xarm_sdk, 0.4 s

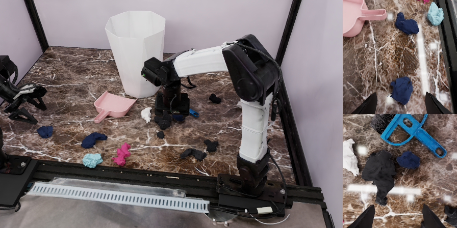R 226 -139 78, 26 0 -96, 6 -100 1, 67. L 164 316 90, -1 -61 -79, -100 1 1, 64. Camera -486 -221 767, 72 9 -69, 12 -99 0
right.set_servo_cartesian([226.0, -139.2, 78.3, 179.2, -15.3, 3.6])
right.set_gripper_position(595)
left.set_servo_cartesian([164.2, 316.4, 90.3, 179.5, -37.9, -90.4])
left.set_gripper_position(574)

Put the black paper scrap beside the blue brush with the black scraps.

right.set_servo_cartesian([242.3, -114.7, 80.9, 179.5, -19.7, 0.5])
right.set_gripper_position(602)
left.set_servo_cartesian([164.2, 316.4, 90.3, 179.5, -37.9, -90.5])
left.set_gripper_position(569)
